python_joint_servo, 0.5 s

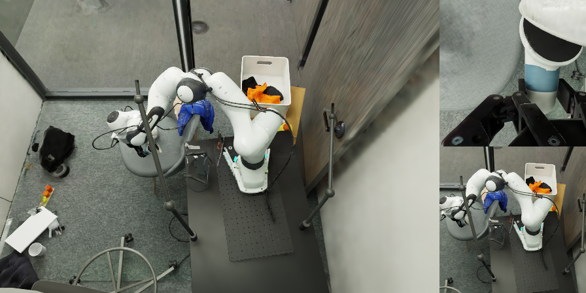R joints 43 60 33 -94 -37 128 -21, 582 -170 63, -19 10 -98, -40 90 16, 35. Camera 224 604 1586, -4 -45 -89, -100 10 0
arm.servo_j([0.755, 1.055, 0.576, -1.634, -0.652, 2.234, -0.366])
arm.gripper.move(0.035)

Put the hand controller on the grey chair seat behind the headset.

arm.servo_j([0.847, 1.268, 0.463, -1.446, -0.827, 2.476, -0.436])
arm.gripper.move(0.000)
